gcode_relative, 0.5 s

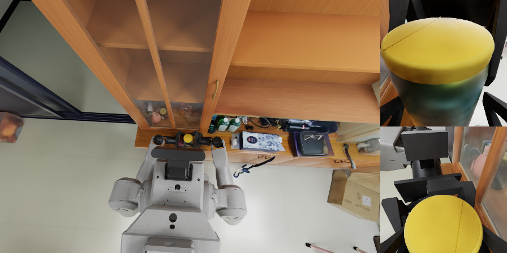R 365 -15 148, 14 94 -32, 99 -14 0, 68. L 362 -3 99, 8 -96 -26, -100 -8 0, 85. Camera 51 -44 1274, 34 2 -94, 6 -100 0

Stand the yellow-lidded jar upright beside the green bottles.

T1 G91 G1 X-1.4 Y-47.9 Z9.2 A0.2 B-0.1 C-0.9 S27.3
T2 G91 G1 X-3.7 Y42.6 Z11.0 A-0.1 B0.1 C-0.1 S90.0
